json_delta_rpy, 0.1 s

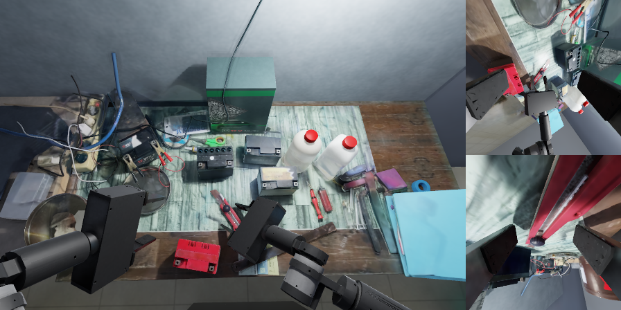R 530 65 21, 37 53 -76, -82 58 0, 69. L 494 242 233, 37 -31 -88, 86 -24 45, 86. Camera 403 74 773, 41 -1 -91, -1 -100 1

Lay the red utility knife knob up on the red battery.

{"right": {"position": {"x": -0.4, "y": 0.3, "z": -0.1}, "rotation": {"roll": -0.1, "pitch": -0.1, "yaw": 0.1}, "grip": 0.33}}
